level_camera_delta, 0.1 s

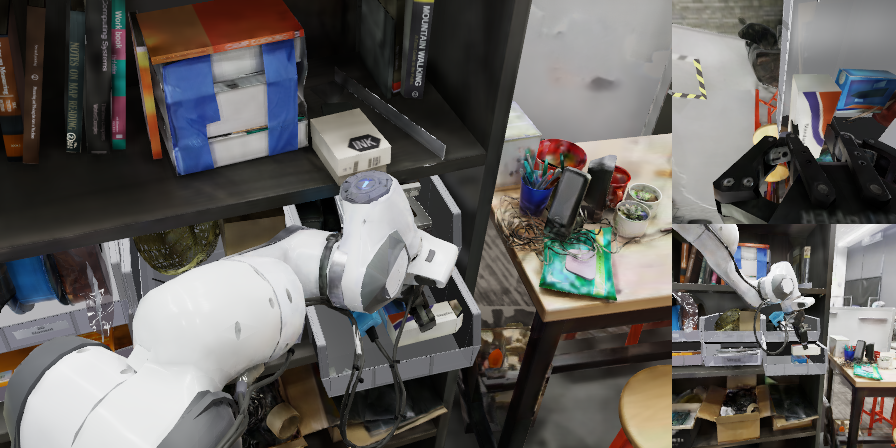R 136 877 739, 29 94 15, -31 -5 95, 34. Camera 1013, 0 67 74, 100 0 0

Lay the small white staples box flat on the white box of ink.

R474434447500484499466
